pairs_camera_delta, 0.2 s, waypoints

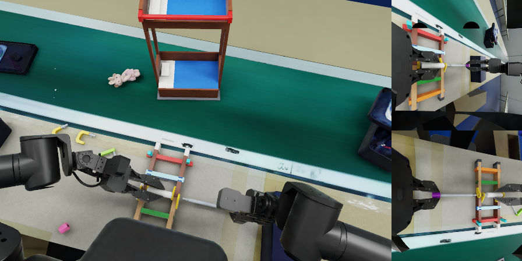R 122 244 808, -26 33 91, 21 -90 38, 20. L -115 188 808, 73 41 55, -22 90 -38, 19. Camera 881, 0 -39 -92

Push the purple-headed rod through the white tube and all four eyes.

R: position x=+0 y=+1 z=+0 rotation rx=+0.0 ry=+0.0 rz=+0.0 grip=-20 | L: position x=-2 y=+1 z=+4 rotation rx=-0.1 ry=-0.5 rz=+0.1 grip=-19
